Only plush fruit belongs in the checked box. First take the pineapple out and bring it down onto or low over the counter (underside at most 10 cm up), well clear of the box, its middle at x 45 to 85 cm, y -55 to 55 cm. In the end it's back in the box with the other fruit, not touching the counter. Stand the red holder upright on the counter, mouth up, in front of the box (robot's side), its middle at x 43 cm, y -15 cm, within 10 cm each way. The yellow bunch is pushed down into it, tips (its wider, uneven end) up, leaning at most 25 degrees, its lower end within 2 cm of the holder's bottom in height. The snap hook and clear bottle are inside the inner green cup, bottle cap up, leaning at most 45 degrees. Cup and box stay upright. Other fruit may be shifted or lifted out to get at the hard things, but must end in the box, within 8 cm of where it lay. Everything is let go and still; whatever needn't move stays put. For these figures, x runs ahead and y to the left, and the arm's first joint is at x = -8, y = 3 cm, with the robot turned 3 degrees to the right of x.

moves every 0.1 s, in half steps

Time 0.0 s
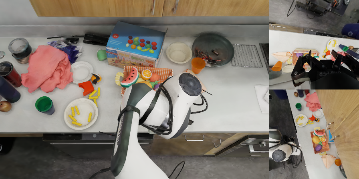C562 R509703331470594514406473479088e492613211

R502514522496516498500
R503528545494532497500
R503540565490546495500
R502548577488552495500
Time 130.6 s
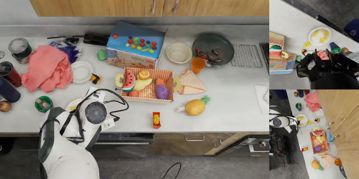C562 R442730347467586540412487454044e479614227

R586486485488530501500
R570488487490524501500
R571488489488524503500
R575488490488526503500
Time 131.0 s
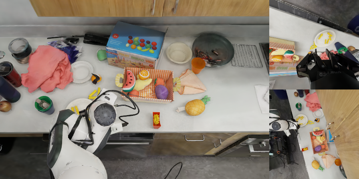C562 R454729345472587540407486466044e481613222

R587488493486530503500
R571488495490524501500
R573488496490526501500
R575490498488528501500
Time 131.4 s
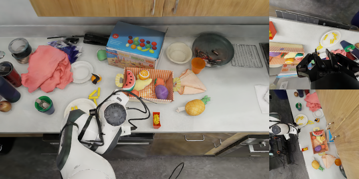C562 R466729344477589539404484479044e482613220

R587490499486530501500
R570490499490524501500
R574490502490526501500
R578490502488528503500
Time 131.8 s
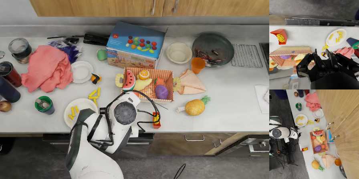C562 R478729343482591538402483492044e483613219

R588492503486532503500
R572490505490524501500
R575488510490526501500
R577488512490528501500
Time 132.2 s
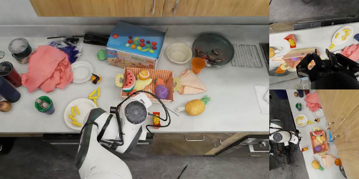C562 R490729342486592536402483506044e484613219

R589486513488532501500
R575488516488524501500
R579490516488526501500
R583492519488528501500
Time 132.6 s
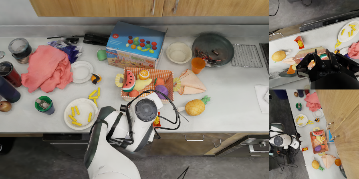C562 R501728341490593534403483519044e485613219

R594496520486532501500
R578498522488526501500
R584500523488526501500
R588500523486528501500
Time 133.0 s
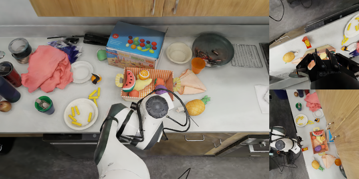C562 R512728341494595531407483532044e486613221

R600500523486532501500
R584500523488526501500
R588502525488528501500
R592504526486530501500
